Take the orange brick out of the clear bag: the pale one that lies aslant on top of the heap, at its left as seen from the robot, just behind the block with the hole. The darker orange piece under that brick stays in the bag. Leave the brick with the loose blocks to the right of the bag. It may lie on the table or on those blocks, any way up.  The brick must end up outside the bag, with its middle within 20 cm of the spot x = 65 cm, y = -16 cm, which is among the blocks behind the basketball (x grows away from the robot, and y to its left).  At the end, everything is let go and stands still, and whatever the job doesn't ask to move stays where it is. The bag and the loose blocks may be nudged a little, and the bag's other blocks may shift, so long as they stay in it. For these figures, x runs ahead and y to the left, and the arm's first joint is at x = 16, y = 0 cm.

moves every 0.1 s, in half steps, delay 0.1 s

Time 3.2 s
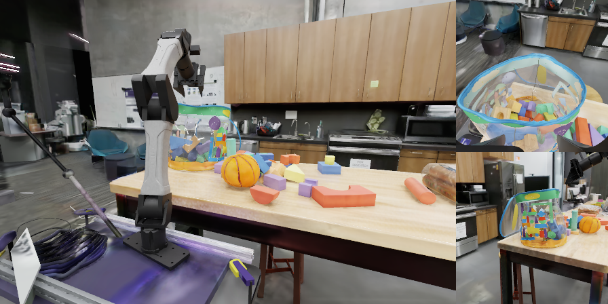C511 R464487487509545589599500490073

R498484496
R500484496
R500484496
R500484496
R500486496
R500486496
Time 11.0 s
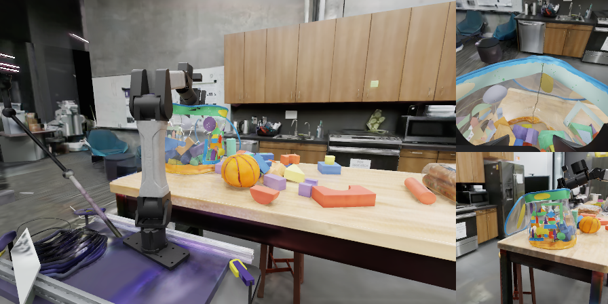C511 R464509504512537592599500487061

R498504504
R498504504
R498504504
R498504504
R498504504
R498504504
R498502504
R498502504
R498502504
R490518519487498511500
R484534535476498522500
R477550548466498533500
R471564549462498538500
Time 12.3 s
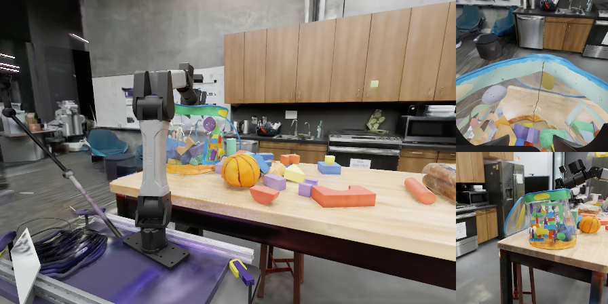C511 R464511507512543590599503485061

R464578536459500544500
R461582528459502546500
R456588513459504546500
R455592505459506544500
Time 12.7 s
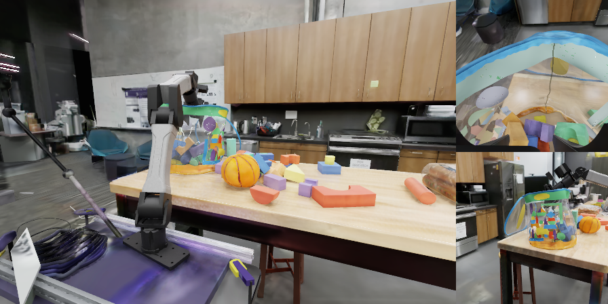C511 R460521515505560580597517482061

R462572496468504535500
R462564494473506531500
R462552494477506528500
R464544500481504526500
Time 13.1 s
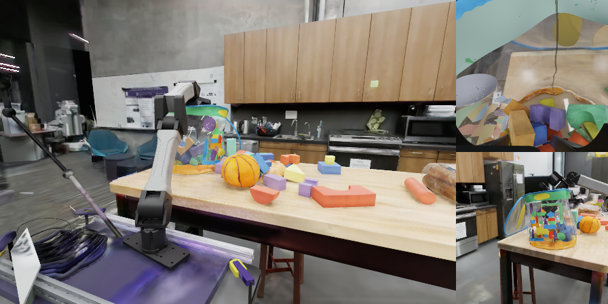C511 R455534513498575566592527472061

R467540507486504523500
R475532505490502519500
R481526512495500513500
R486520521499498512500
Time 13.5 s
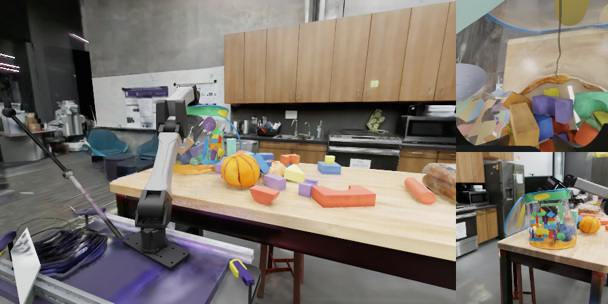C511 R452539513495579561590531468061

R487524525501496510500
R488522523501496510500
R490518519503498508500
R490520523503498508500
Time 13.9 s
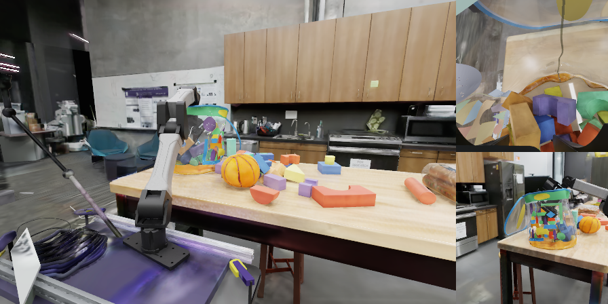C511 R452541513493580559589531468061

R491520525505498509500
R491508531511498507500
R491510529509498507500
R493510531509498507500
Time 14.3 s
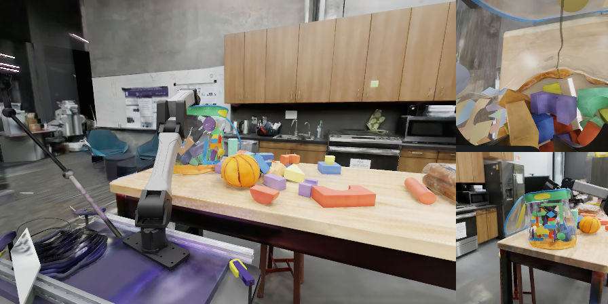C511 R451543513493582558589531467061

R492510533509498507500
R493510531507498507500
R493510529507498507500
R493510529507498507500
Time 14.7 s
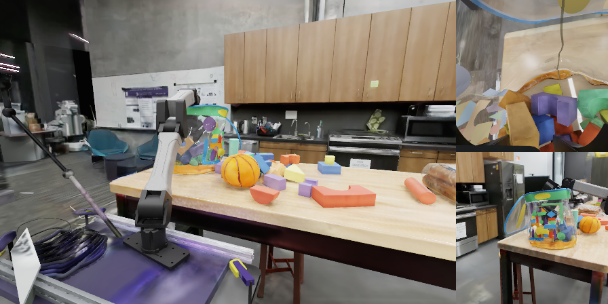C511 R451543513493581558589532467061

R493512527507498507500
R496514522504498504500
R499518514
R501522506
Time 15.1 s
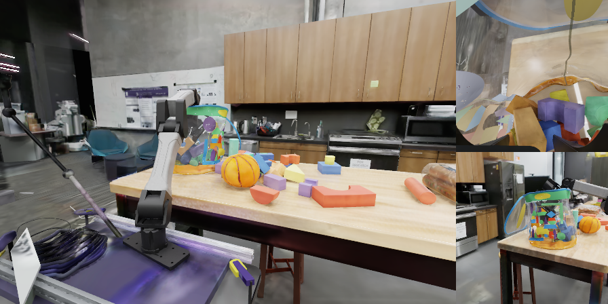C511 R450542516490578562588536470061

R504524504
R504524502
R504522500
R504522500
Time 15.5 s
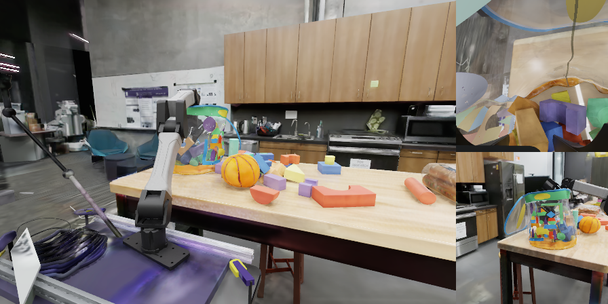C511 R450541517489577563588536470061

R502522498494502499500
R502522498494502499500
R502522498494502499500
R502522498494502499500
R502520498
R502518498
R502520498
R502520498
R502520498
R504518498
R504518498
R502520498
R502520498
R501522492492498499500
R501524486488496499500
R499526486488494499500
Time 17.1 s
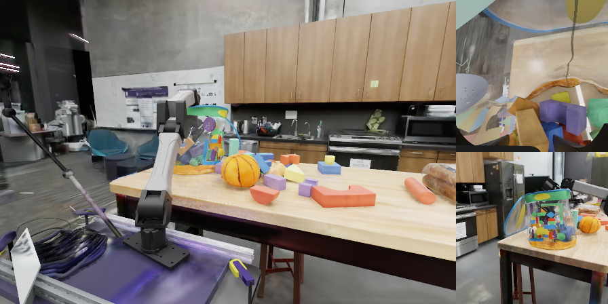C511 R450542517490577563588536470061

R498524484490494499500
R496524477492494499500
R494520477494494499500
R496512485500494498500
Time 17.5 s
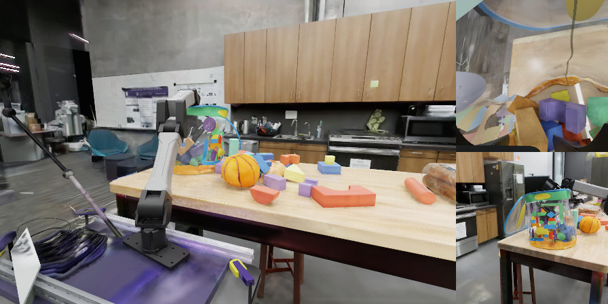C511 R450542515489578562588536470061

R496510498504492498500
R498508500506492499500
R496506500506492499500
R496506498506492497500
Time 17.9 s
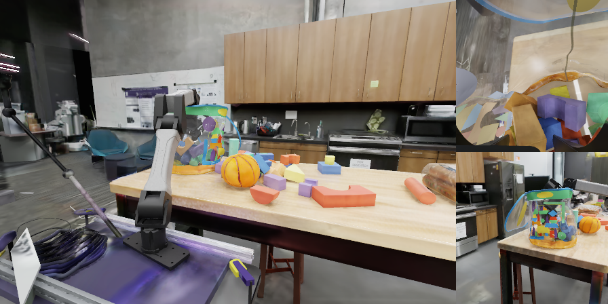C511 R449542514489577563588537471061

R496510500504492496500
R498510500502494496500
R500514500500494498500
R500518500498494498500
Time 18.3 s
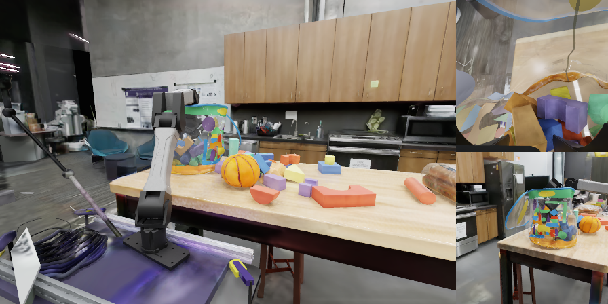C511 R449541514489575565588538472061

R500516498498494498500
R498516496496494498500
R499518494496494498500
R499520494496494498500
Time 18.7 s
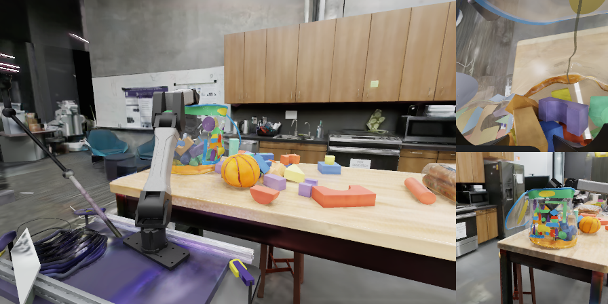C511 R449540514488574566588538473061

R499520494494494497500
R499518494496494498500
R499522494494494497500
R499522494494494497500
R499520494494494497500
R497524488492490497500
R496526483490488497500
R496526483490488497493
R496526483490490497493
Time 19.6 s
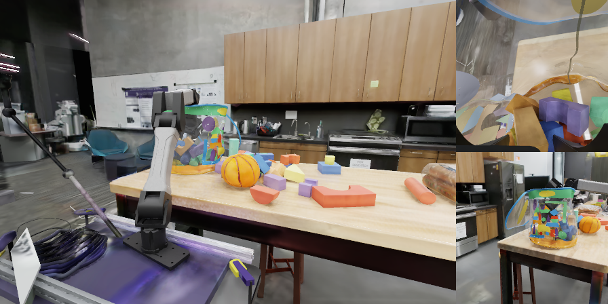C511 R449540514488574566589538474058

R498520486490490497487
R498522482488492497487
R498522482490492497487
R499520476488492497487
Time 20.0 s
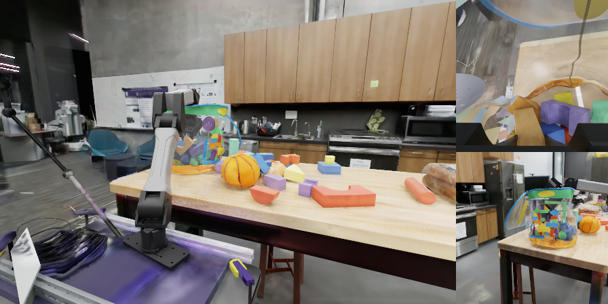C511 R449540516487573567589538476036

R497520474486492499493
R499518476488494499487
R498518478488494499493
R498518480488494499487
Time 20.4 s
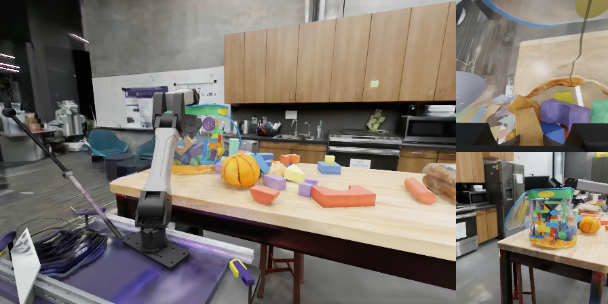C511 R449540515487573567589538476028

R496516479488494499487
R496516479490494499493
R498514482490494497493
R498514484492496499493
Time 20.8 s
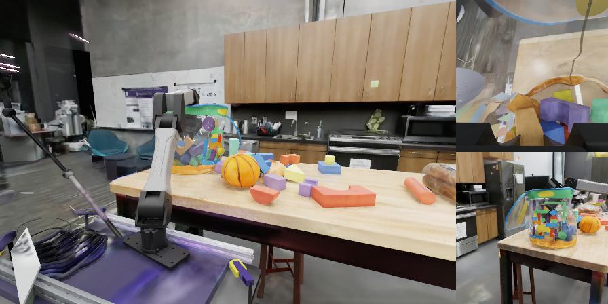C511 R449541514487574565590537476028

R498512486492498499490
R499510488494498499490
R499510488494500499490
R499510490
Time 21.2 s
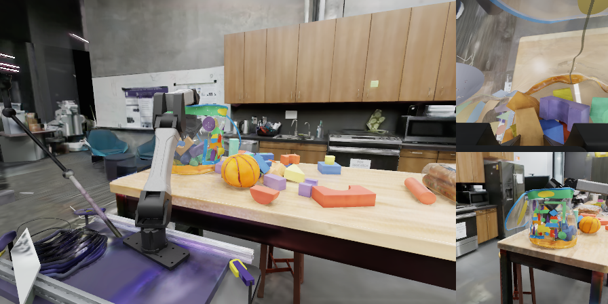C511 R449541514486575564590536477028

R499508492
R501504492
R501504494
R501506494
R501504494
R501506494
R501502494
R500502496
R500502496
R500504496
R501504494
R500504496
R500502496
R500502496
R504502504496504502490
R507502513494508501490
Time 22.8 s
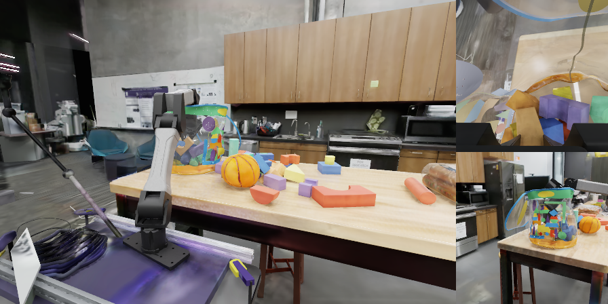C511 R449541513486576564590536477027

R507504513492510501490
R505500511492510501490
R506480497496510500490
R508462485500510500490
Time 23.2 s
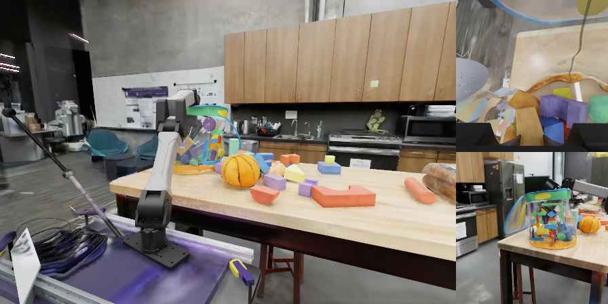C511 R449542514486579560590535475027

R514438485511508493490
R519414492521508488490
R531386495532506479490
R542360498543506472490
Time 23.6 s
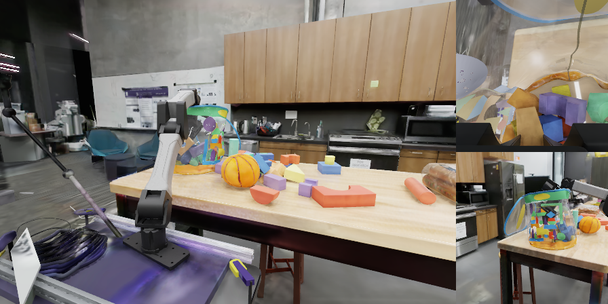C511 R449543514486580559590535474027

R540362498541506472490
R550330499552504467490
R548330501554506469490
R544330501553506471490
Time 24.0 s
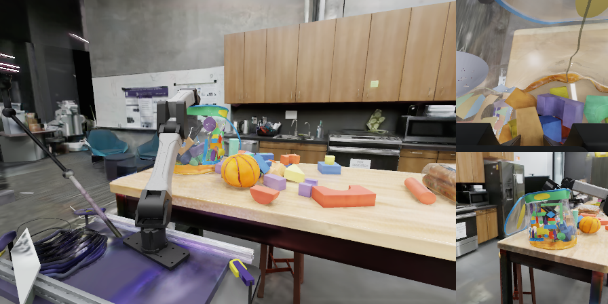C511 R450543513488580559592531477027

R540332502551510475490
R538330502551510477490
R538330504550510479490
R536334502550510481490
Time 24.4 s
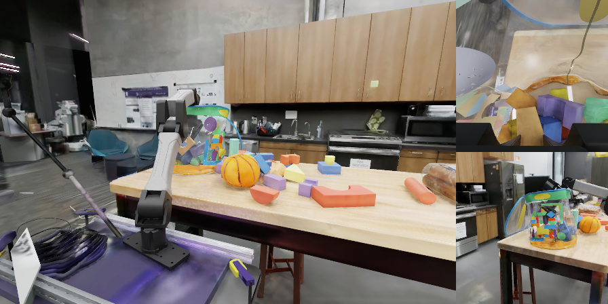C511 R451542513490579560594528479027

R530346499546510485490
R539336496550506479490
R530356501546502485490
R528354503548494483490
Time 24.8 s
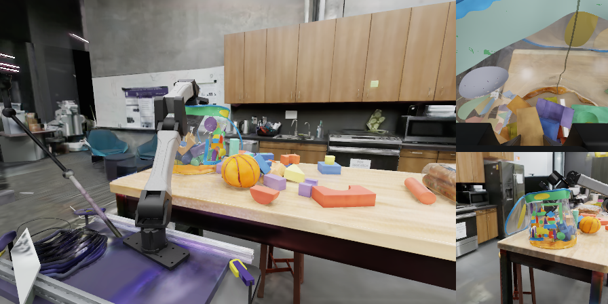C511 R456530513499572569596521479027

R524354503550486479490
R516344486551482475490
R508330467553484471490
R497360470544486481490
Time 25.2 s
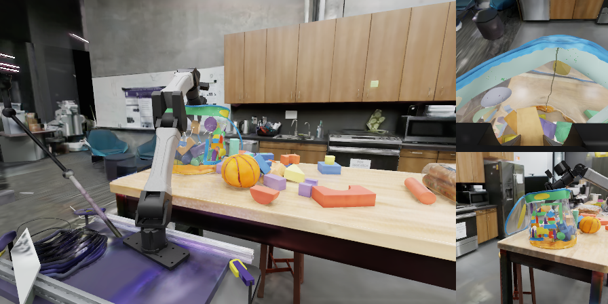C511 R463515513505559581598512486027

R497366453542490482490
R500378442538494484490
R502400428530496487490
R502404422527498491490
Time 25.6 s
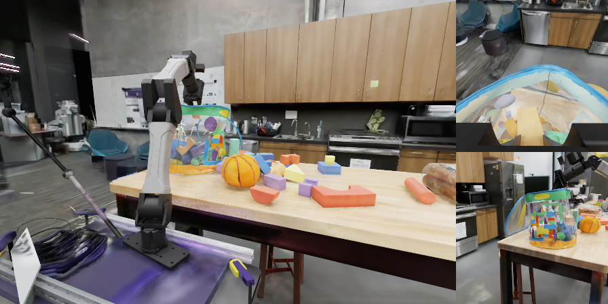C511 R465497503509544590599502489026

R500408422527500493490
R499422419523500496490
R497436417518500500490
R496446421516500502490
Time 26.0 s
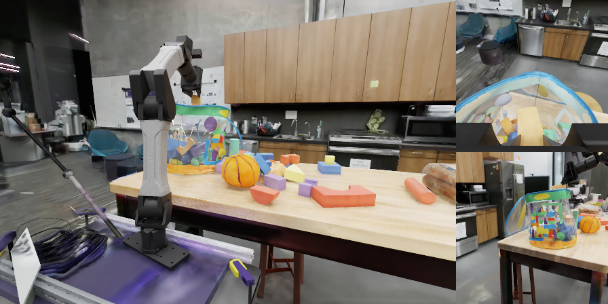C511 R467487492513536593599499487026

R494460441512498501490
R489470449510498503490
R489480455508496503490
R489486455506496505490
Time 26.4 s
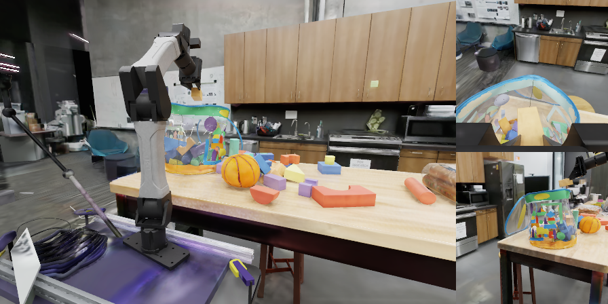C511 R468481483516531594599498484026

R489482457506496505490
R486480460508496505490
R484486464506494505490
R483492466504494504490
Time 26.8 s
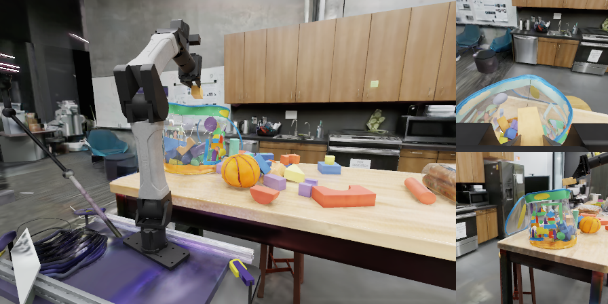C511 R469479478517529594598498483026

R485492470504494504490
R483492470502494504490
R483494470502494504490
R483496474502494504490
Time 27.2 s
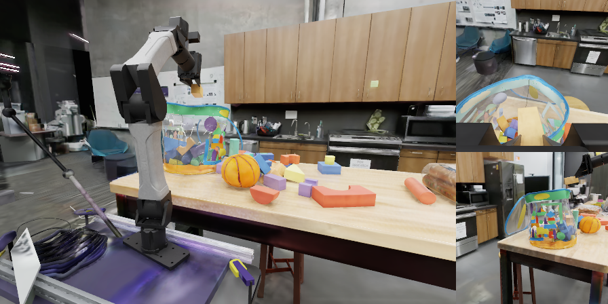C511 R469478475518527594598498482026

R482498476502494504490
R484500480499494506490
R484502484499494506490
R484502484499494506490
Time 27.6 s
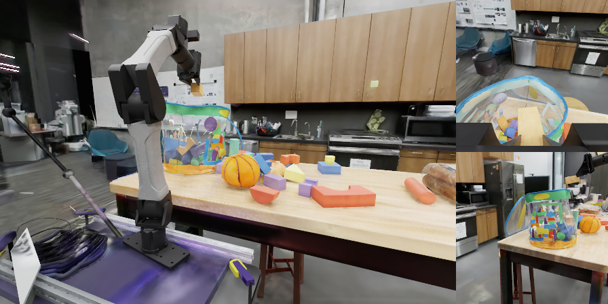C511 R469477474518527595598498482026

R483502486499494506490
R483502486499494506490
R485502488499494506490
R487504495500494504490
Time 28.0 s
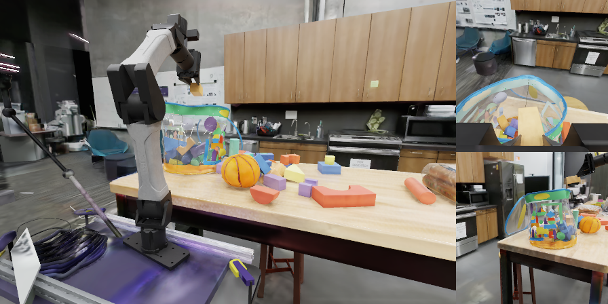C511 R469477473518527595598498482026

R490504501500496504490
R494506503
R496502504
R496502504
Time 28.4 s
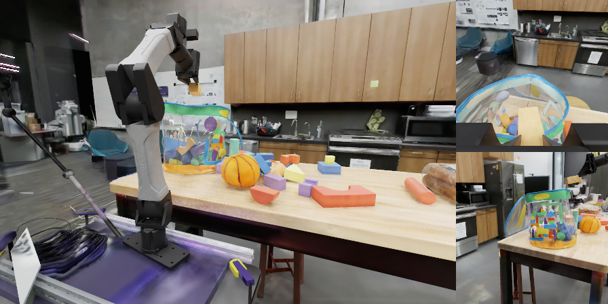C511 R468478472516527595599499483026

R498500504
hold
hold
R530502497500506500490
R561504492500514500490
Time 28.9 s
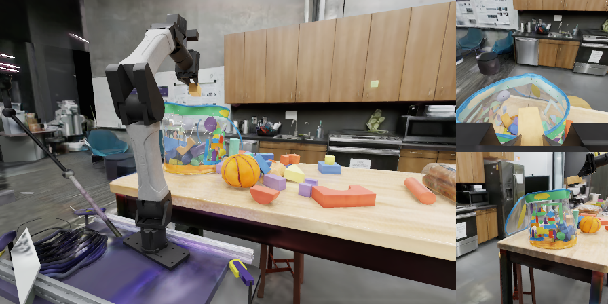C511 R468478472516527595599500484025

R588506489500520500490
R565502493500516498490
R561502496500512498490
R565504497500512496490
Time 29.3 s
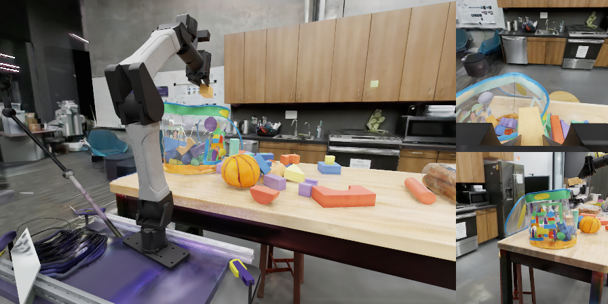C511 R479479469526529592596501473025

R583508497500516496490
R568506501500514496490
R568504505503512494490
R576504508503512492490
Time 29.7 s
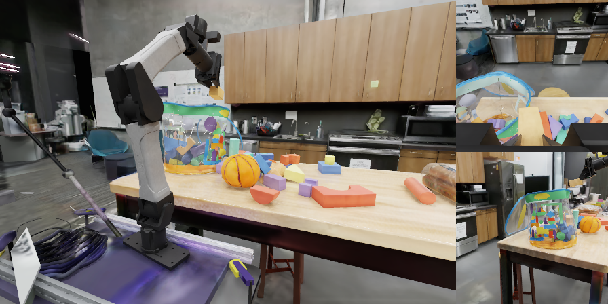C511 R489481466534531589593502464025

R594508504503516492490
R576502508503512492490
R573504512503510490490
R577504510503510490490
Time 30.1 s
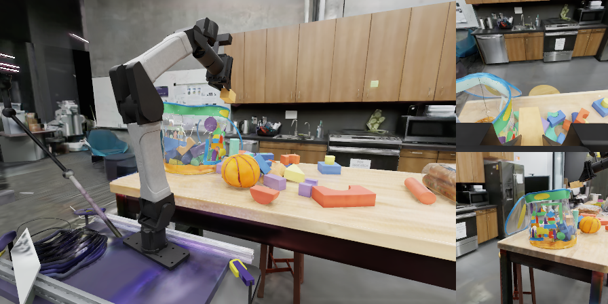C511 R500484464542532585589503455025

R594508504503514488490
R580504506503510488490
R578510508501508488490
R582510507501508488490
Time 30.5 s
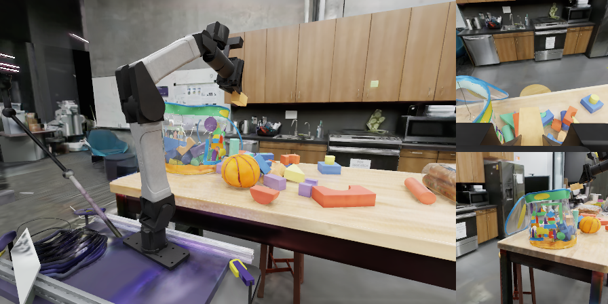C511 R511487462548533581585503448025

R597512500501512488490
R580510504501510488490
R578514506501510488490
R582516505501510488490
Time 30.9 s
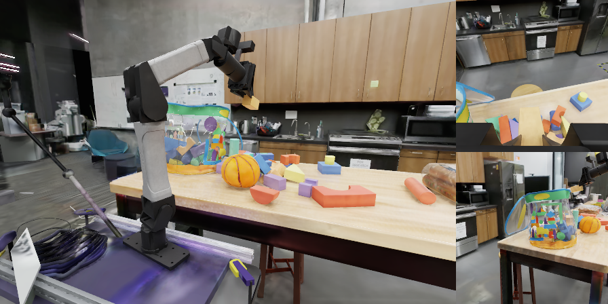C511 R521491460554533577581503442025

R597518498501512488490
R585512499501510488490
R580518501499508488490
R580520502499508488490
